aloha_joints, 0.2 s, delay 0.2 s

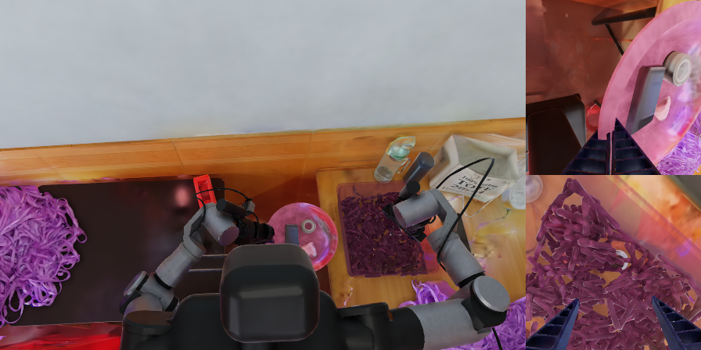R joints -17 -77 19 -98 -64 75 -22, 337 -477 107, 17 -19 -97, -75 -67 0, 82. L joints -32 20 -33 -101 51 80 37, 313 -56 81, 5 -56 -83, 7 -82 56, 4. Camera -15 -10 1331, 42 -2 -91, -5 -100 0
[-0.554, 0.343, -0.578, -1.761, 0.883, 1.393, 0.645, 0.04, -0.299, -1.337, 0.326, -1.715, -1.113, 1.308, -0.379, 0.80]

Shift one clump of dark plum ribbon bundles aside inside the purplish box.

[-0.554, 0.343, -0.578, -1.761, 0.883, 1.393, 0.645, 0.00, -0.313, -1.307, 0.343, -1.662, -1.094, 1.295, -0.384, 0.81]
